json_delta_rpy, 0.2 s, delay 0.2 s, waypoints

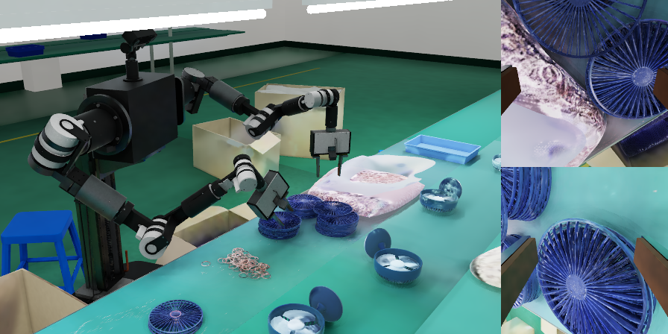R 584 -34 102, 34 51 -79, -31 -73 -61, 55. L 674 228 177, 0 0 -100, -89 -46 0, 74. Camera 1029 -1616 879, -32 88 -34, 94 34 0

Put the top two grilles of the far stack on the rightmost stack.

{"right": {"position": {"x": 39.8, "y": 104.4, "z": 0.8}, "rotation": {"roll": 8.3, "pitch": 0.1, "yaw": -4.0}, "grip": 0.69}, "left": {"position": {"x": 5.2, "y": -7.3, "z": 1.2}, "rotation": {"roll": 0.0, "pitch": 0.1, "yaw": -1.6}}}
